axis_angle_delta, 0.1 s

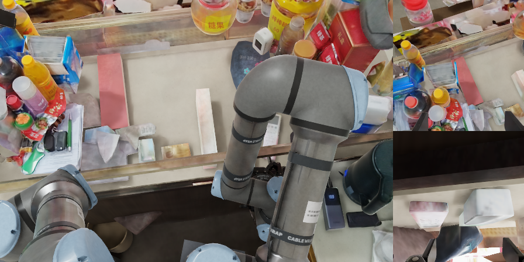R 427 -331 56, 88 18 -44, -19 98 4, 77. L 379 290 675, 48 -3 -88, -1 -100 2, 87. Camera -52 -211 1303, 39 7 -92, 19 -98 0

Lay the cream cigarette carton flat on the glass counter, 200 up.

right position: -4.5 8.2 -0.1; rotation: 0.14 -0.37 0.92 21.0; gripper: 7.8
